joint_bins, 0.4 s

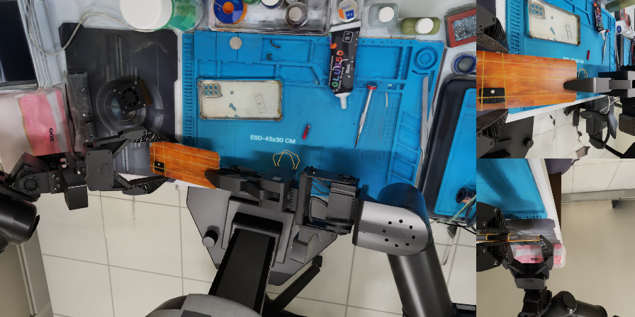R joints -10 -29 31 -96 74 -67 3, 243 78 69, -10 96 -25, -2 25 97, 8. L joints 38 58 6 -123 13 6 -55, 242 178 39, 7 -77 -63, -100 -8 0, 77. Camera 527 -64 733, -34 13 -93, 15 -97 -19

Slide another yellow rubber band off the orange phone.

128 128 128 128 129 128 127 0 134 128 135 139 129 114 123 205
